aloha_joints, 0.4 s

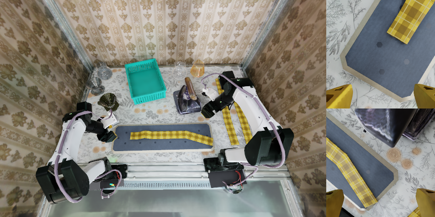R joints 0 78 69 -74 -17 -33, 245 -249 157, 11 28 -95, 60 -78 -17, 76. L joints 7 65 47 -66 24 68, 189 268 102, 14 -40 -91, -86 -50 9, 61. Camera -124 1 852, 50 -1 -87, -7 -100 -3
[0.121, 1.142, 0.812, -1.156, 0.426, 1.190, 0.65, -0.002, 1.365, 1.204, -1.283, -0.288, -0.582, 0.82]

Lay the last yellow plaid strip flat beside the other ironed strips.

[0.245, 1.134, 0.880, -1.209, 0.362, 1.069, 0.72, -0.082, 1.174, 0.958, -1.242, -0.323, -0.937, 0.76]
